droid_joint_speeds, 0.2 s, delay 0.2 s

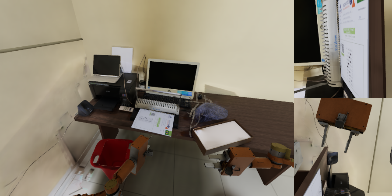R joints 132 -32 -139 -93 -7 -52 -23, 472 -277 132, 1 100 0, 0 0 100, 57. L joints 55 95 -32 -92 44 54 23, 589 -7 105, 85 -46 -26, -23 12 -97, 65. Base. Camera 162 0 684, 82 1 -57, 2 -100 1

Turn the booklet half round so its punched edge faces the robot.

[0.00, 0.00, 0.00, 0.00, 0.00, 0.00, 0.00, 0.34, 0.00, 0.00, 0.00, 0.00, 0.00, 0.00, 0.00, 0.23, 0.050, 0.010, 0.04]
